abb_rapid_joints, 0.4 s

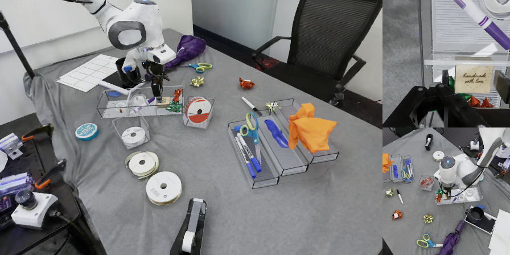R joints 14 36 -16 -113 15 146 23, 605 -16 55, -2 -1 -100, 58 81 -2, 60. Camera 259 -752 602, 41 62 -67, 80 -59 -6
MoveAbsJ [14.5,36.2,-15.9,-112.7,15.2,146.5,23.0], vmax, fine, tool0;
g_MoveTo 59.8;

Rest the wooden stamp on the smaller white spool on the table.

MoveAbsJ [13.1,37.9,-14.5,-111.5,16.8,148.2,21.6], vmax, fine, tool0;
g_MoveTo 60.3;
